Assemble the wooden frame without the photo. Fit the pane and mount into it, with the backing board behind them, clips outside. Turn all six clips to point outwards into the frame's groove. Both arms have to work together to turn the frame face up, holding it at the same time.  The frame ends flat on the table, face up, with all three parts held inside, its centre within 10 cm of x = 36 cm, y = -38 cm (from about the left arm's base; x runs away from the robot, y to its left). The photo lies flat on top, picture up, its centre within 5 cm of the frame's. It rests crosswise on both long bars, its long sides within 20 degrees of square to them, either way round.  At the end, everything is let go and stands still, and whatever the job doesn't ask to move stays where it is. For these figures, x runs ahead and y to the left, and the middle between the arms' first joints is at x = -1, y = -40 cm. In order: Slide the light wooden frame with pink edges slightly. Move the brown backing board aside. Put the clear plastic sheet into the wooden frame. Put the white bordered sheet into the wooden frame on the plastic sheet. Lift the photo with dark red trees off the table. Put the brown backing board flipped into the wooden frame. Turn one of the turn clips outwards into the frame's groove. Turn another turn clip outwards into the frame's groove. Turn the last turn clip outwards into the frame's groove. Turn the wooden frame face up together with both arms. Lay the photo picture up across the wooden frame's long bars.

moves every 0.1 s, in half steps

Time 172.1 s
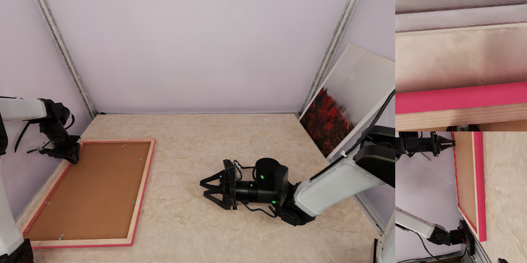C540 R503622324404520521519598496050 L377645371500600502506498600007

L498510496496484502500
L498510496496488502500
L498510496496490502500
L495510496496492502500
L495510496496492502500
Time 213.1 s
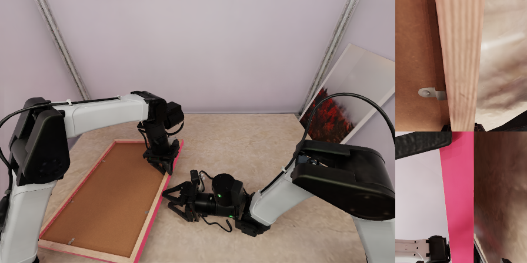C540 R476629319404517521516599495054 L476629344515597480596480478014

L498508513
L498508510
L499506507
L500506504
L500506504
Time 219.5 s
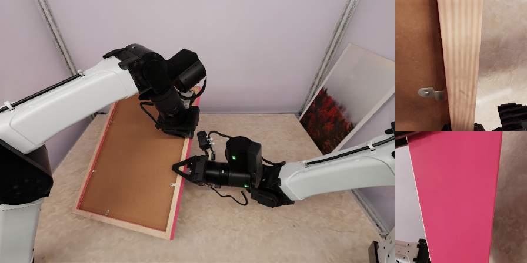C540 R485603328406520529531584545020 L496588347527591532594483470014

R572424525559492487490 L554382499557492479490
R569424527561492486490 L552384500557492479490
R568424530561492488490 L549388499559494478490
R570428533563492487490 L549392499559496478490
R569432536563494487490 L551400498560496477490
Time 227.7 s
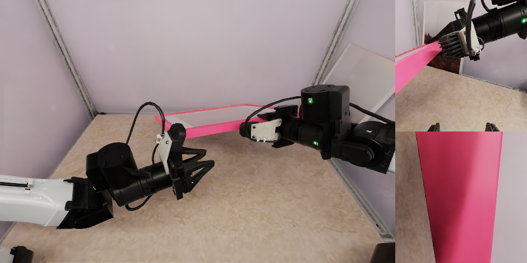C540 R545583356464539585494408539020 L506582317591503541541494409032

R460524485535520502490 L376658454471500599500
R455532488533522503490 L361658456466496599500
R453544488529522503490 L348656456465494600500
R450554483526522502490 L338654459464492598500
R451556480524520503490 L329646463463488597500
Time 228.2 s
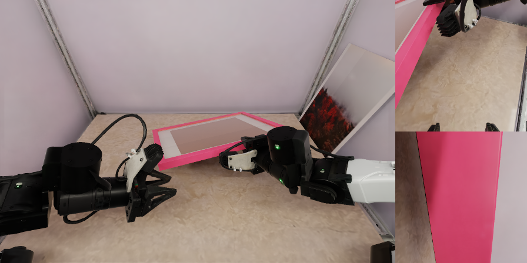C540 R535601351470534589488406532020 L484595308583544535541496409032

R445544473523524506490 L324624480464484587500
R437532466522526511490 L323598487469480578500
R427520455519528515490 L326570504473474564506
R419512450518530517490 L329552511474472554506
R431502459515528515490 L331540523477468546508
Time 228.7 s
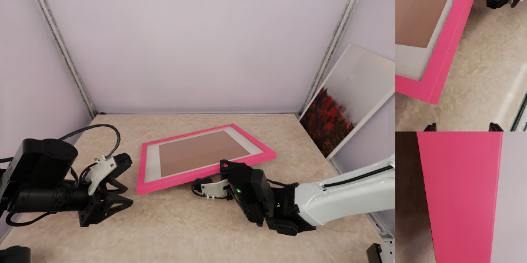C540 R518616342474530592488405528020 L456604309560571538556496417038

R448500466513528511490 L336532528478468539505
R483488482512526510490 L342524527477468534507
R509480495512526505490 L349518523477472530505
R525474505511524503490 L355514517476474528507
R527472508512524501490 L361512515476478524505
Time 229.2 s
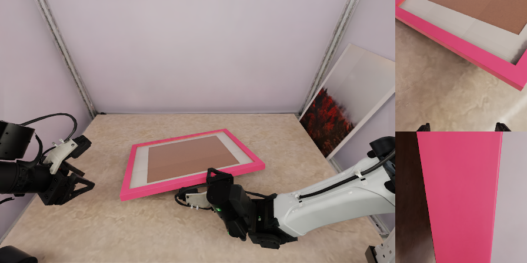C540 R511618337475528593492404527020 L426603320539578549579499439048

R523474506510520502490 L367512514475480522507
R521476505509518500490 L371510514474480518505
R518478504509518500490 L416512499478492514500
R515480503509514500490 L459512486480504508500
R514486501506512499490 L495514473482512505500
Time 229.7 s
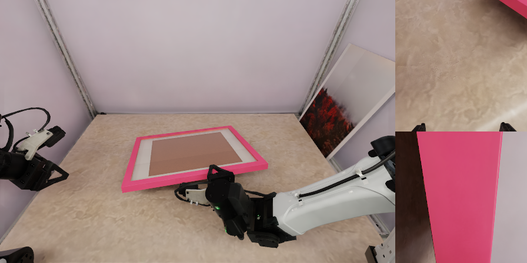C540 R513615339481525595495403524020 L407604327525584549587502451054

R514494501503508496490 L503510471484510504500
R511498499 L502510474486506503500
R504500498 L499510476486504503500
L498510479485502501500
L500510482487500500500
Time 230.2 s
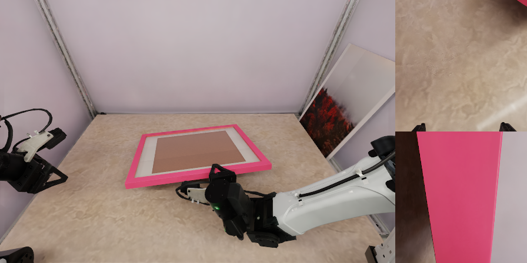C540 R514615339484524596495403523020 L408603325526585546585502448054

L499508485491500500500
L499508489494498501500
R497496499 L497506495
R497496499 L497504499
R497496499 L496502502
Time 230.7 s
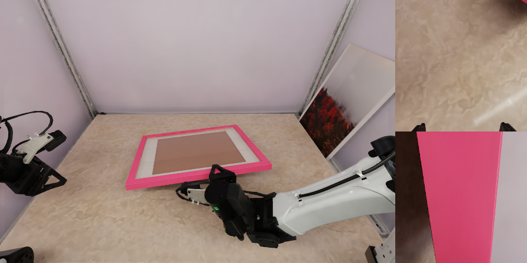C540 R515616339485524596494403523020 L408604323526586543585500448054

R497494499 L496502502
R497496499
R497496499
R497496499
R497506499
R497516499502500504490
R497526499
R497536499
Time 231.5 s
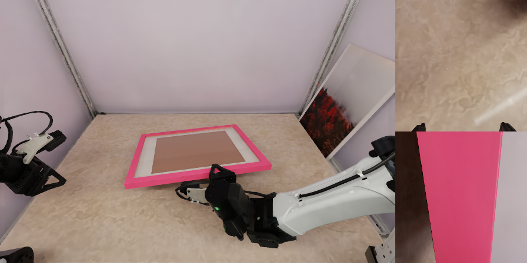C540 R514615339484523596496403523020 L407604323526587543585501448054

R500548500
R504564498
R508576498500500491490
R510578497502500490490
R513580495503500492490
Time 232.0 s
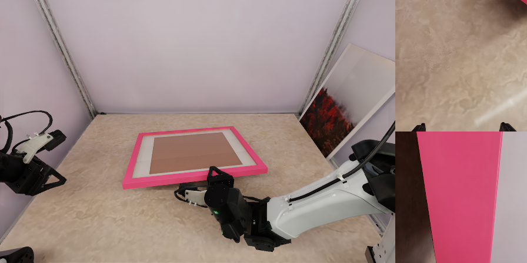C540 R512619339483521596500402521020 L407604323525586544586501448054

R513578495504500491490
R515574494509500491490
R515572494511502492490
R517566498503502489505
R520558503494504489500
